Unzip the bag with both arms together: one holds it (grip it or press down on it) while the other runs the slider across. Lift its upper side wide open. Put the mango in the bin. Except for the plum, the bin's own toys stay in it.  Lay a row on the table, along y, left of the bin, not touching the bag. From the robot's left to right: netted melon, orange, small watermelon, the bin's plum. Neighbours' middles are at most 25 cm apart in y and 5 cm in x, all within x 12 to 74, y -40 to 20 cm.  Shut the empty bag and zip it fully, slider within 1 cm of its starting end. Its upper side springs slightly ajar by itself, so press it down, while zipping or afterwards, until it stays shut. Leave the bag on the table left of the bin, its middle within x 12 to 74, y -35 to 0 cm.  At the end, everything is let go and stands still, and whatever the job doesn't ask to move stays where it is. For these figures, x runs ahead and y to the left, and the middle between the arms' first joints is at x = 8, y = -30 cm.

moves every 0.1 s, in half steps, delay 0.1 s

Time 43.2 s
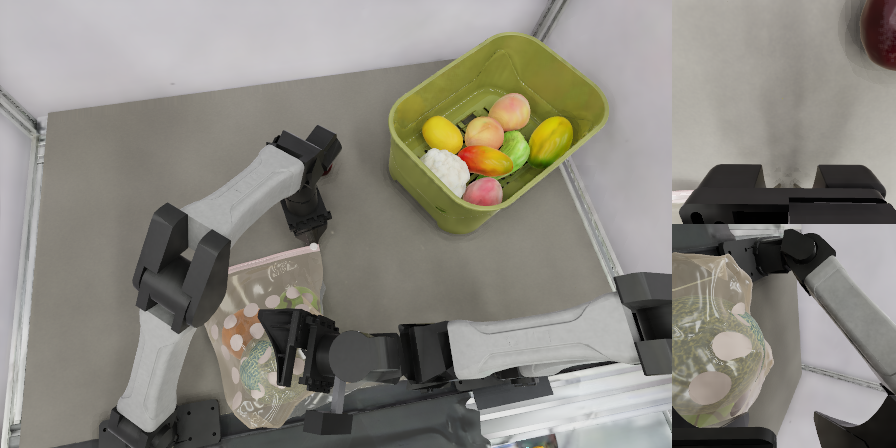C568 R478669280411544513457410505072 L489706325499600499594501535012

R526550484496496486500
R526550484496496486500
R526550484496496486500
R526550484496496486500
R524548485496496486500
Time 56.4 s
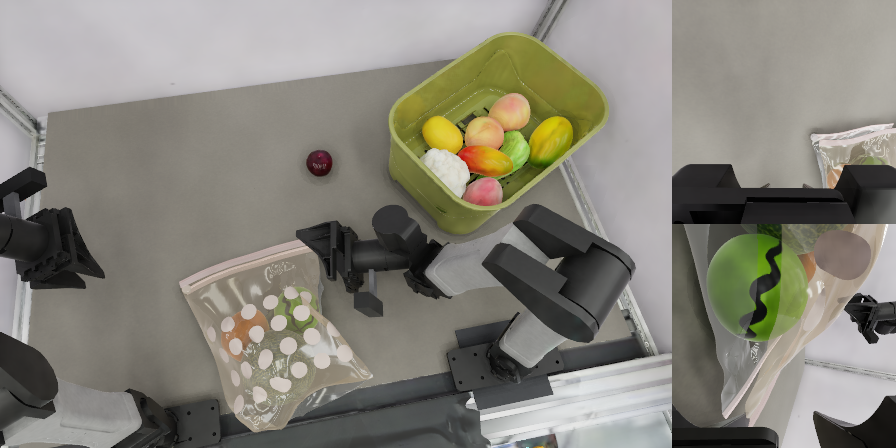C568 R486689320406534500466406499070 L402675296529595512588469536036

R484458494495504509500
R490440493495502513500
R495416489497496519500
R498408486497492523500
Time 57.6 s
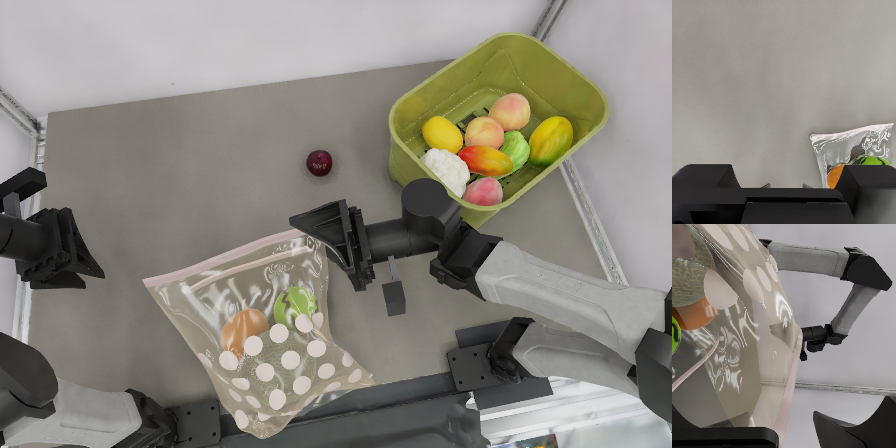C568 R488646307403514481485401501070 L402675296529595512588469536036

R529398413502492505500
R529404406502494505500
R533418411
R534426417
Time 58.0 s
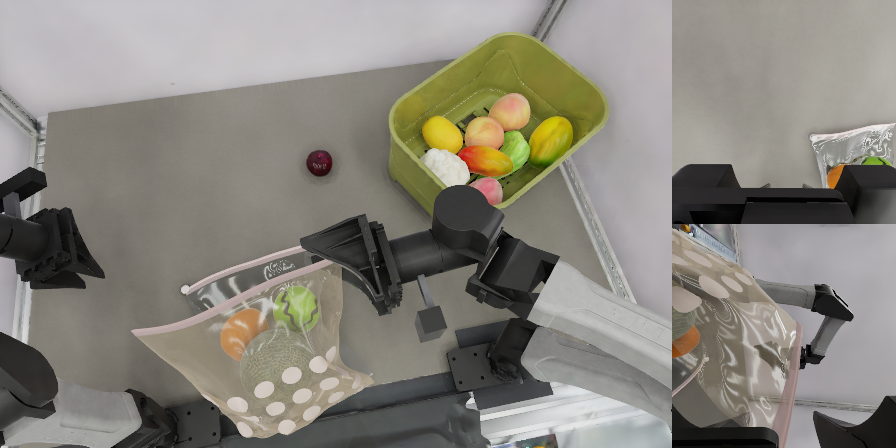C568 R493632293404513475487401498070 L402675296529595512588469536036

R527446442499508503500
R518464470499510503500
R509484492497512499500
R506494493497508497500
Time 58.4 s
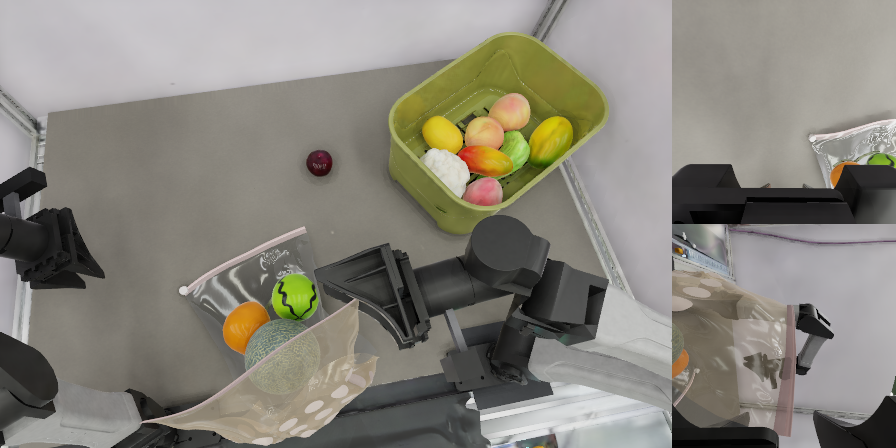C568 R498623282404512475488401497070 L402675296529595512588469536036

R506492489497506499500
R507488486
R508488483
R508488488
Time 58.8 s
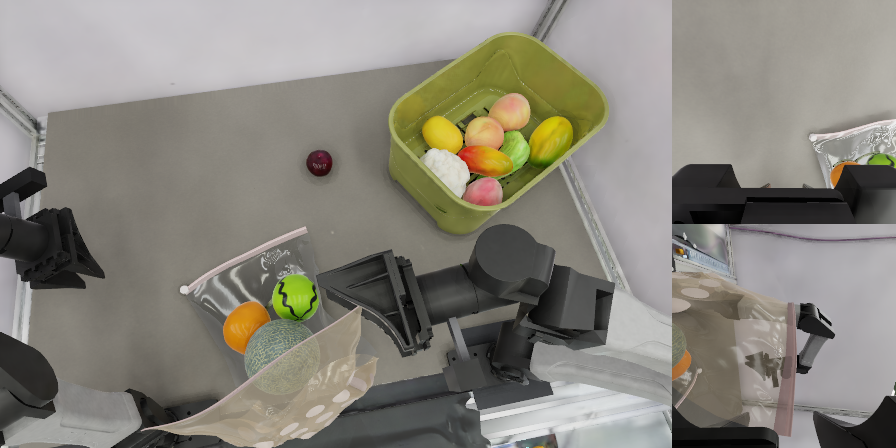C568 R498623281404513476487401497070 L402675296529595512588469536036

R505488491
R503490497
R503494497
R502498495
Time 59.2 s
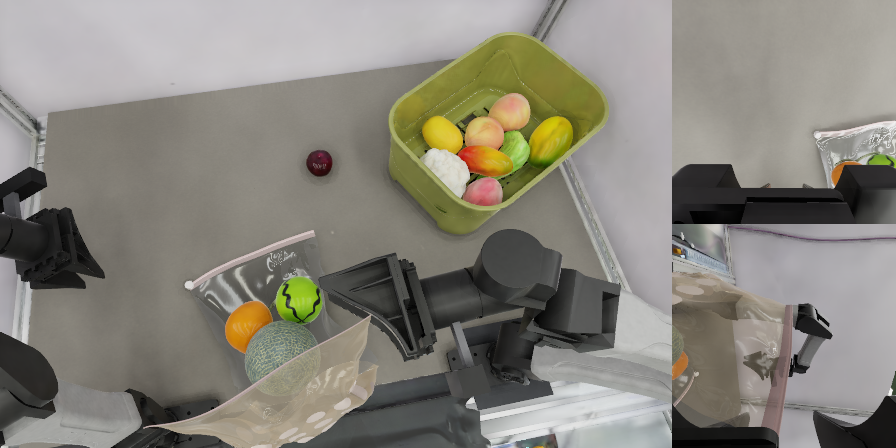C568 R499622280403512477488401497070 L402675296529595512588469536036

R502498495
R501498497
hold
hold
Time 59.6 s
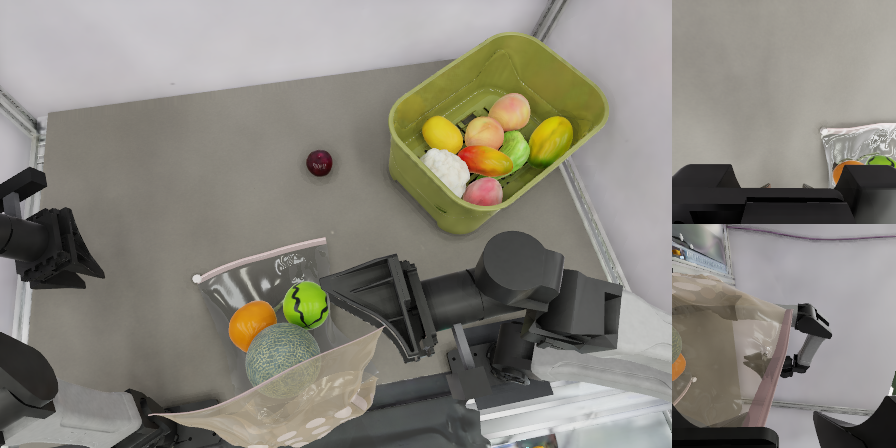C568 R499621280403512478488401498070 L402675296529595512588469536036

hold
hold
R520500520 L509502496504508500537
R540500541 L520504491511516500537
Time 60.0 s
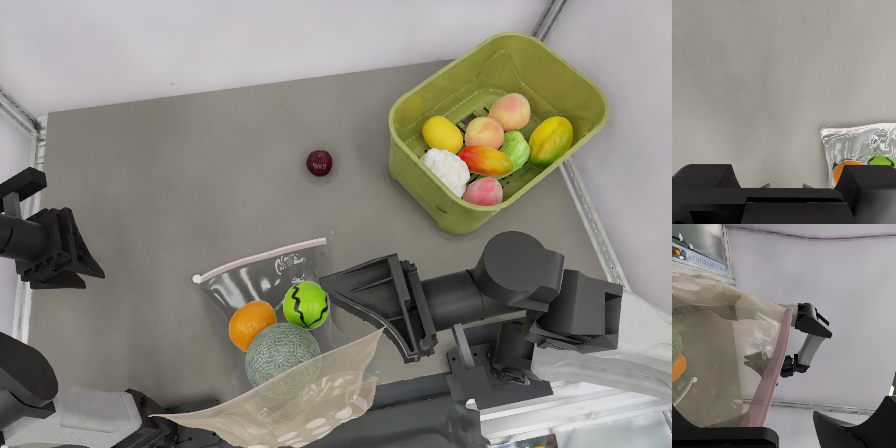C568 R499622280403513478487401499070 L402675296529595512588469536043

R552514549494500501500 L531506486515524500524
R552528534488496503500 L540504482519530498500
R551550521483494501500 L543500483523534498500
R530562509482490495500 L536498488519528498500
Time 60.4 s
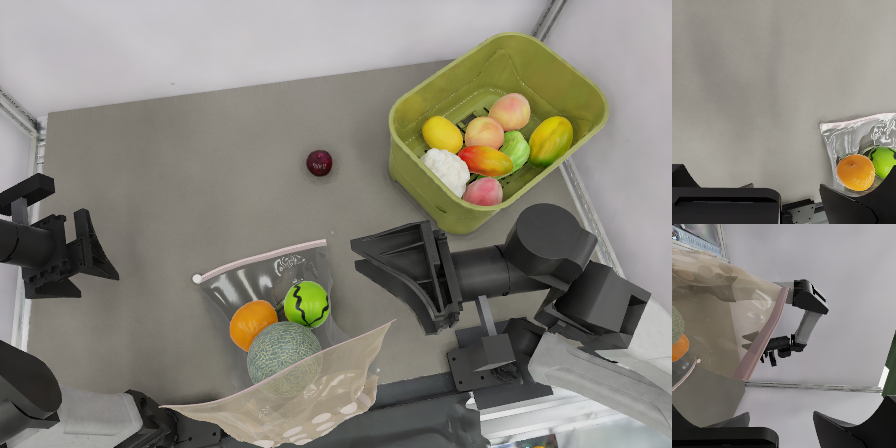C568 R510622291401509487490401503070 L405676294531594514591467526074

R521580504475492493500 L538500488521528497500
R521592502469498494500 L542504486523532498500
R524604509463504495500 L547504484523534498500
R525606513456508495500 L551502482527540497500
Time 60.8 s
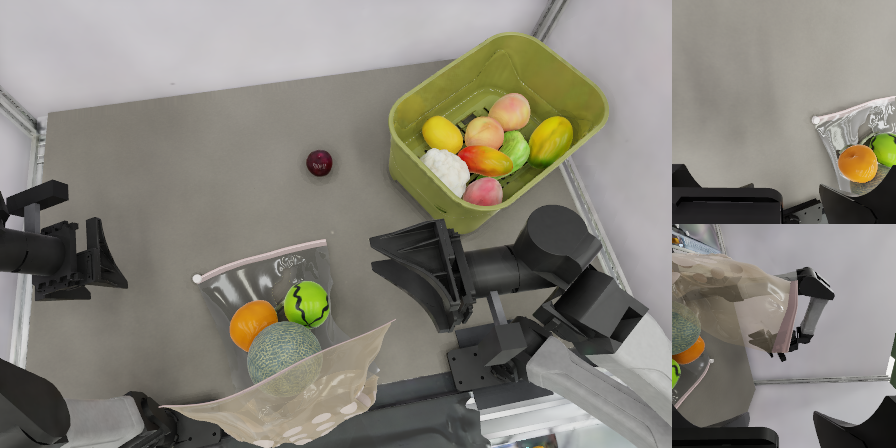C568 R513629293401509487490401512070 L409676292533593518593465514074

R526610515451510493500 L555504482530544498500
R519590509457506493500 L546504484525536498500
R516580506455508496500 L549506483527538497500
R517576508451512498500 L551508482530542498500
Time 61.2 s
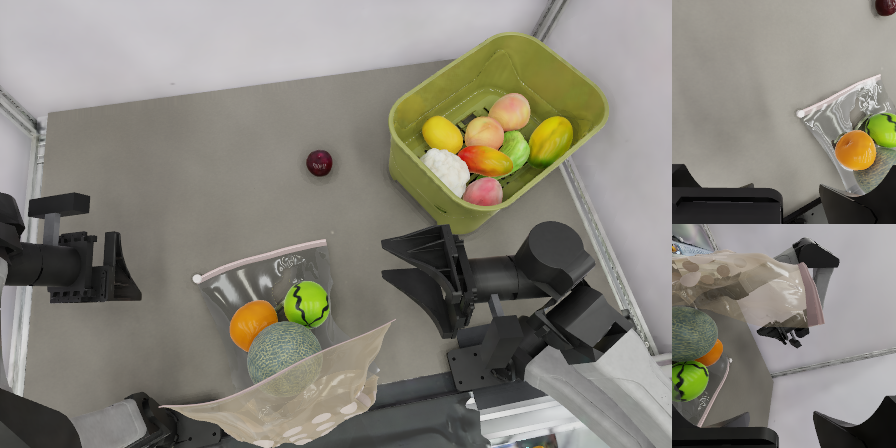C568 R518640295401507493491405530070 L415676290537590523593464494074

R517584510443516495500 L561508475531548497500
R516576512439518496500 L562508477536550497500
R515568513440520498500 L562508477538550496500
R514564516437522497500 L562510477538552496500
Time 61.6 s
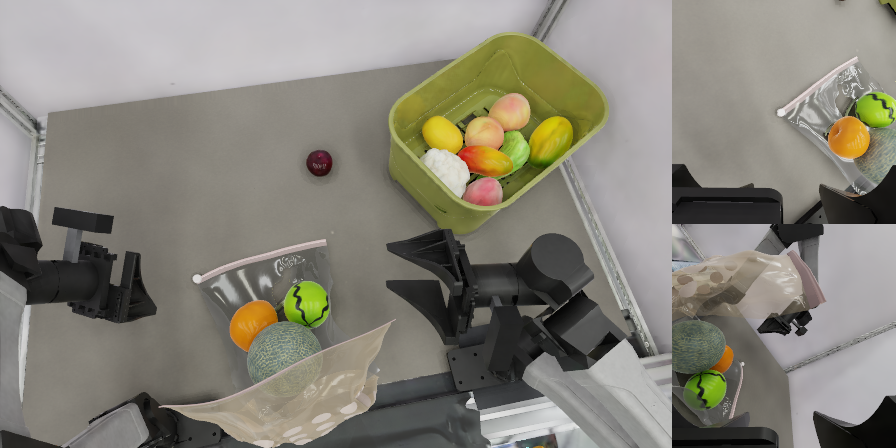C568 R520647295400505497494414551070 L422677286542586528589466470074

R512556517437524497500 L562510477538552496500
R510552517437526497500 L562512477538552496500
R510552517437528497500 L560512478538550496500
R509550516437528497500 L560512478538550496500
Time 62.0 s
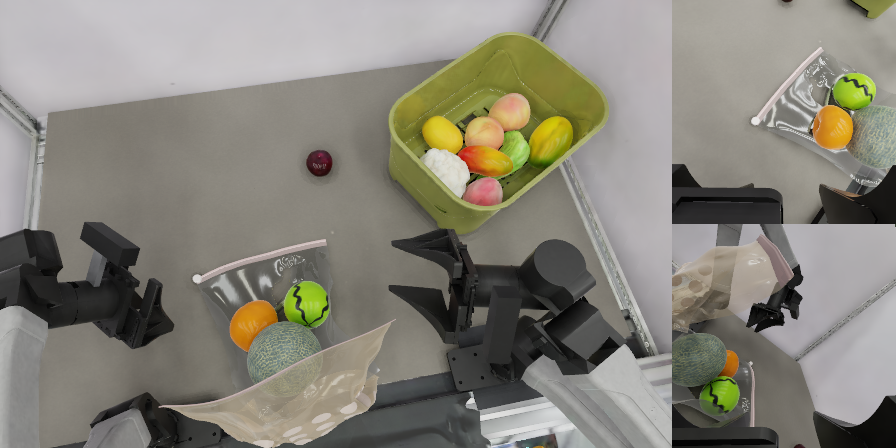C568 R522650296400505506501431572070 L430678283550581531579473445074

R506546513440530498500 L560512478538548496500
R506540513442532497500 L561512475538548496500
R507534516446534496500 L561512475538548496500
R509524520450538496500 L564514476537548495500
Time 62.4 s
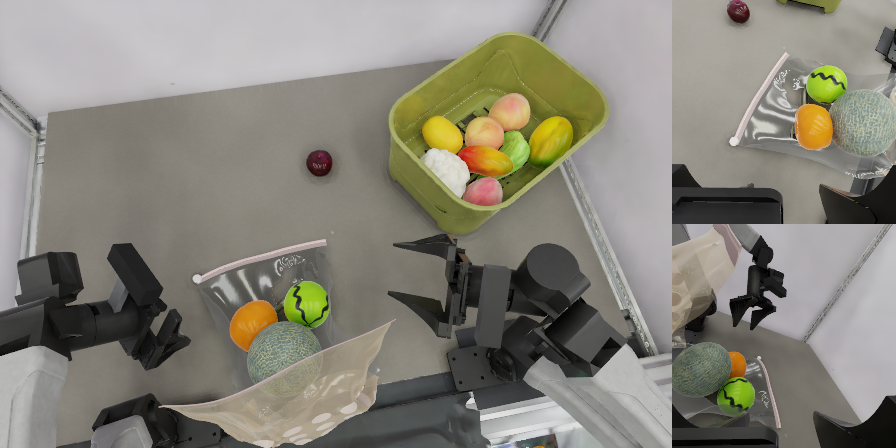C568 R522656296402511517510454588070 L439679279558575534564485425074

R507512521455538498500 L569530487531540495500
R505510522458538499500 L569542494522532495500
R506512524466532497500 L559540489508520494500
R507516521465534496500 L535530480496506495500
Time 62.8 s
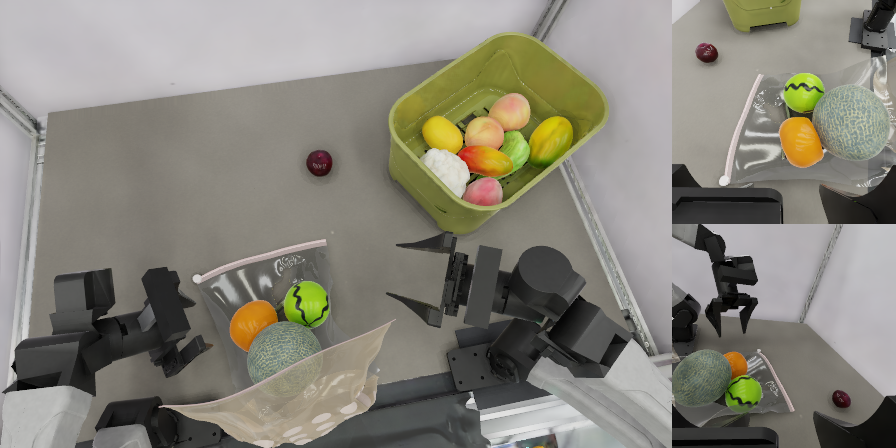C568 R523657297406517528523474594070 L448682280565567534545502411074

R506514519463536495500 L514520483492500497500
R506514519458540494500 L505516487
R508512523458544494500 L504516489
R508512523458544494500 L504516489
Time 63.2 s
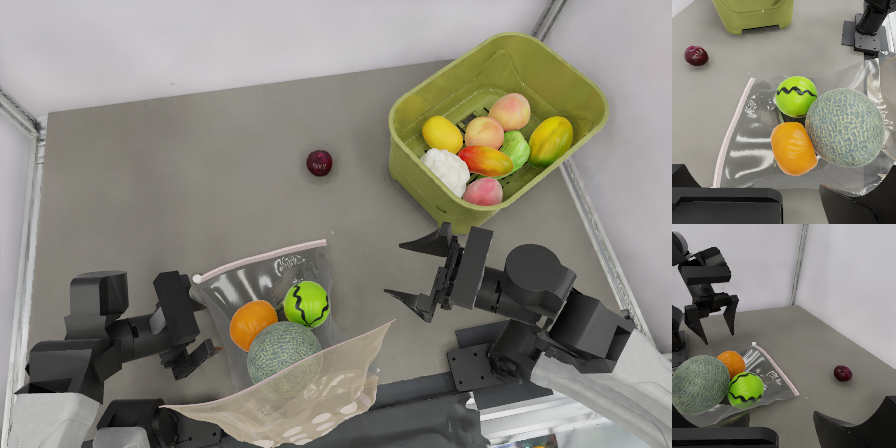C568 R523659298412528538537491593070 L451684279567567533544499410074

R507512521458544494500 L504516489
R506510519458544494500 L502512490
R505510517459544496500 L500506496
R504510518461544495500
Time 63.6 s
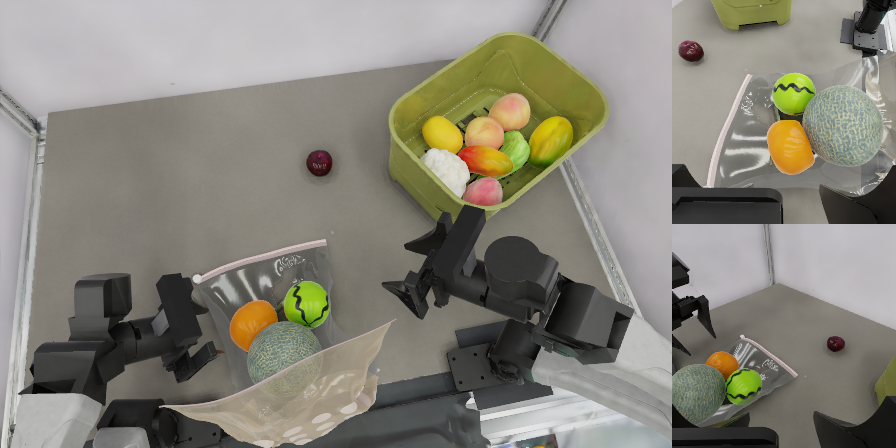C568 R524661300422542547554508584070 L451685278567567532544498410074

R503510516461544495500
R502510514461544495500
R501508513461544495500
R501508513461542495500
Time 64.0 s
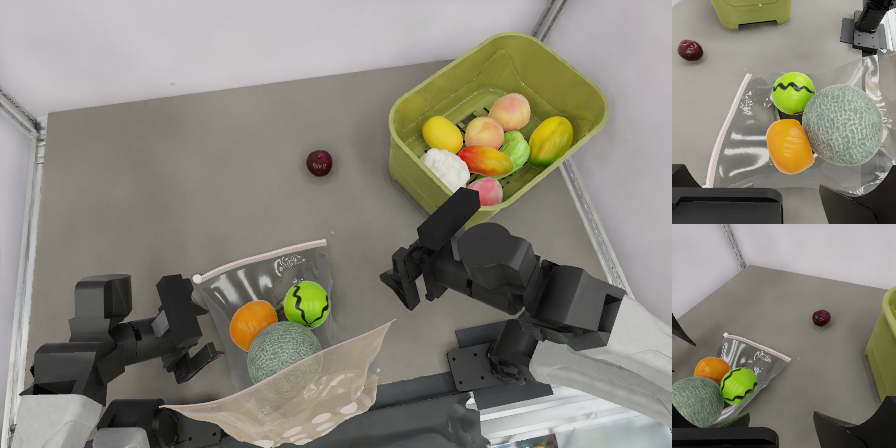C568 R525662301436557551571520567070 L451686278567567531544498410074

R499506512463542496500
R499506512463542496500
R499508512463542496500
R499508512463542495500
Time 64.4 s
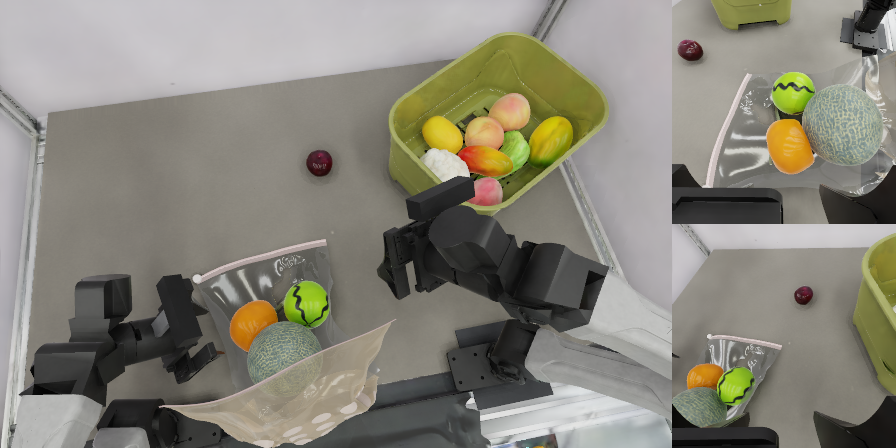C568 R526663301449570550584527548070 L451686278567567531544498410074

R500508515463544495500
R498508516463544495500
R499510513463544496500
R499510512462542497500
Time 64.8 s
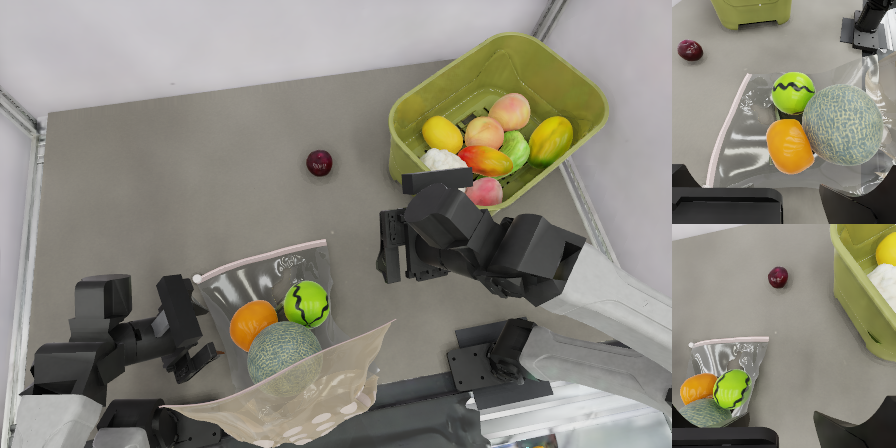C568 R526664302464582544593528524070 L451686278567567531544498410074

R497510508459542496500
R492510508459540496500
R489510505460540498500
R491510504460540498500
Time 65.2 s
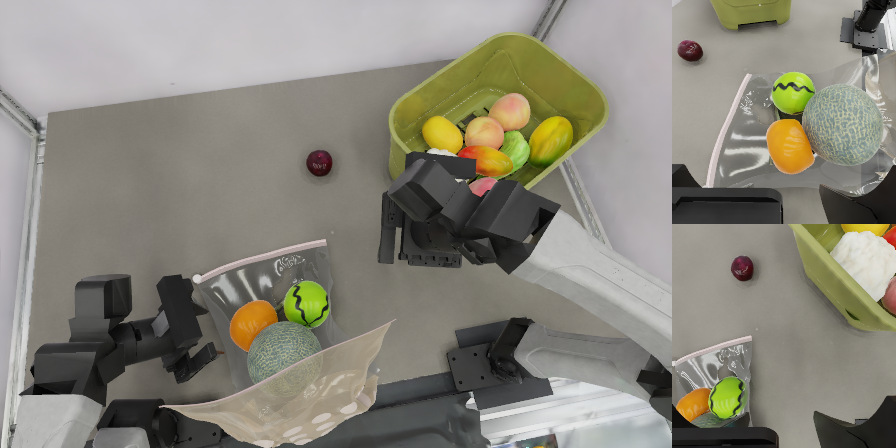C568 R528665304480592533597522495070 L451686278567567531544498410074

R493510503458540499500
R491512504458540499500
R490512502457540497500
R490512502457540497500
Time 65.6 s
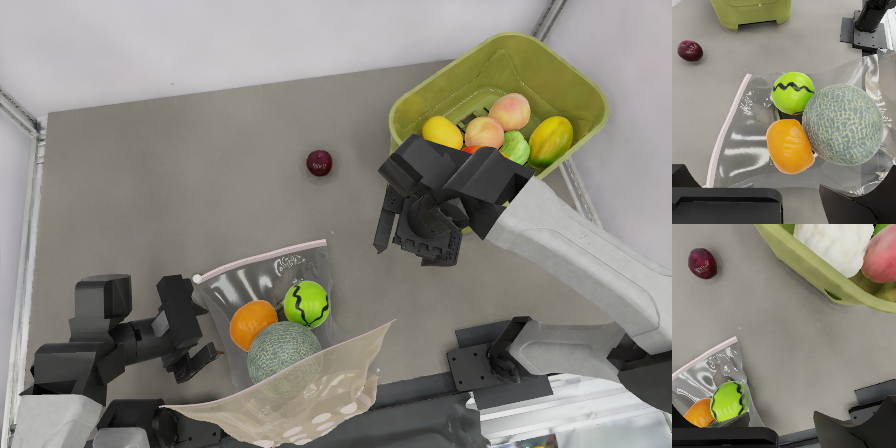C568 R528666305491598517595514472070 L451686278567567531544498410074

R490510502457540497500
R491510504458542499500
R489510505458542499500
R488508503470530500500
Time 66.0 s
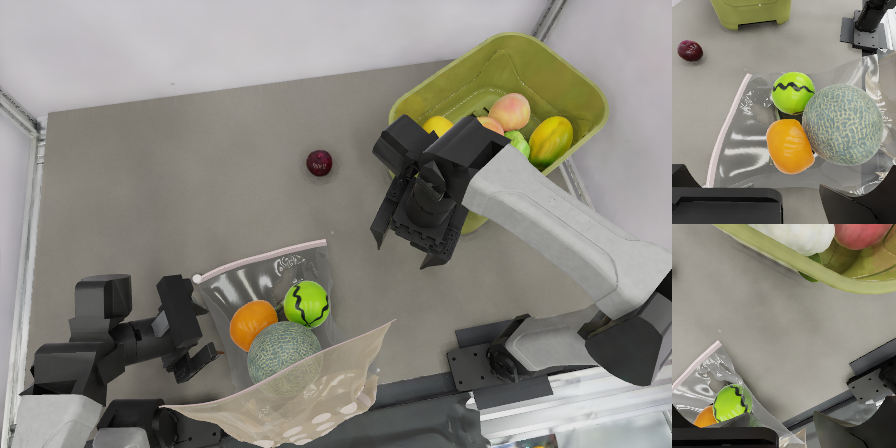C568 R528666305497600501589503454070 L451686278567567531544498410074

R489506500481518502500
R491504500489510505500
R494504501491506504500
R496506502493506503500
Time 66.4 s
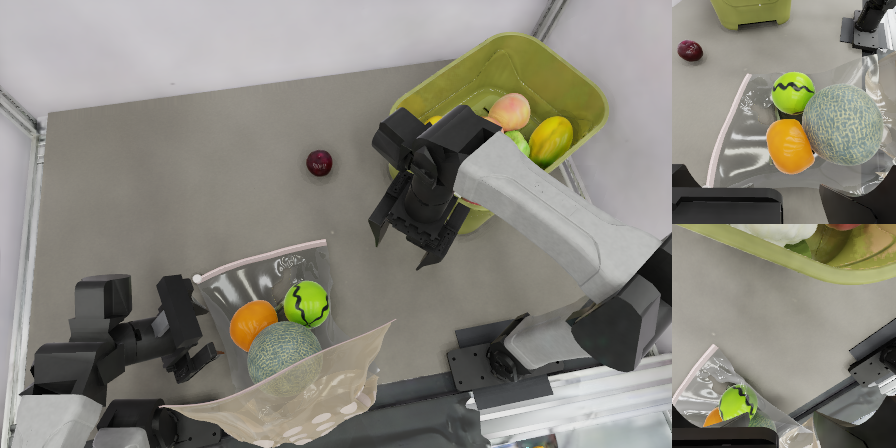C568 R527667305497600494584499446070 L451686278567567531544498410074

R496506502493504503500
R498506501494504501500
R499506498
R500504500
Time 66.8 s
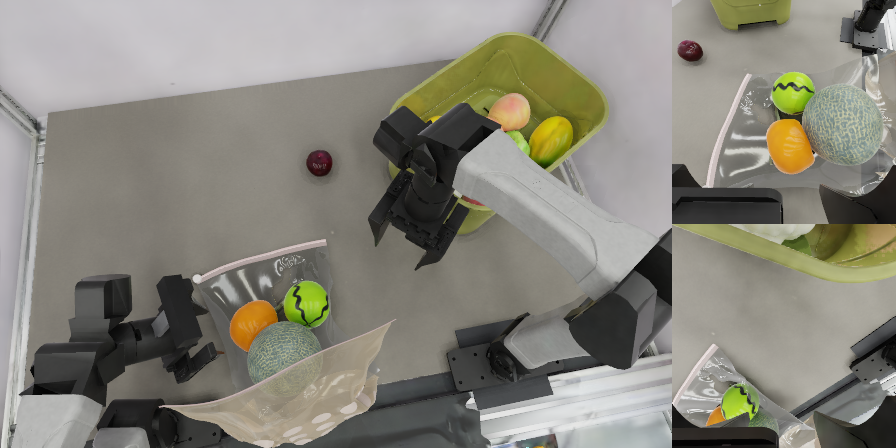C568 R527667305496600491583499445070 L451686278567567531544498410074

hold
hold
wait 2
L514508502
L528516505
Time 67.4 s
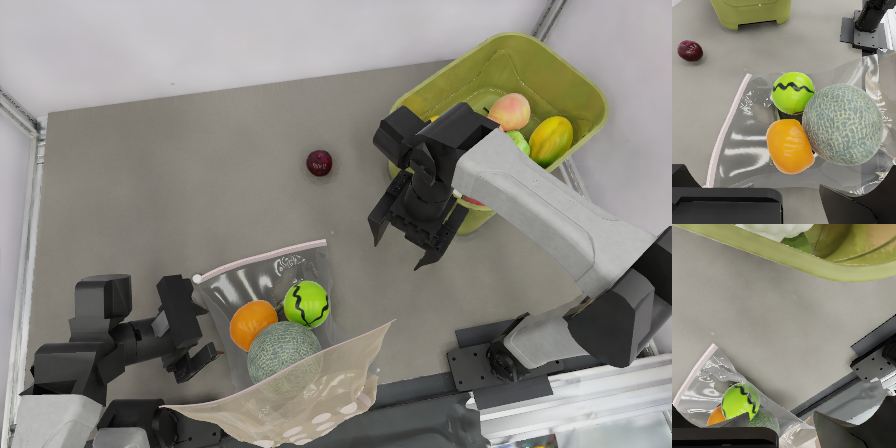C568 R526667305495599491583499444070 L452686278567567532543499410074

L539528505
L538534501491492500500
L523530498487488501500
L514530498486486502500
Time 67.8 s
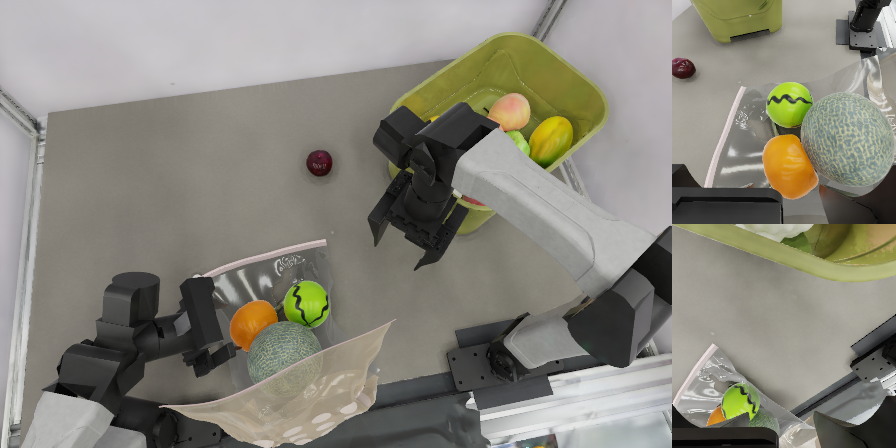C568 R526667305495599491583499444070 L459689281569565532539504408074

L512528503488488503500
L512528503490490502500
L506524499488490503500
L504520498490492502500
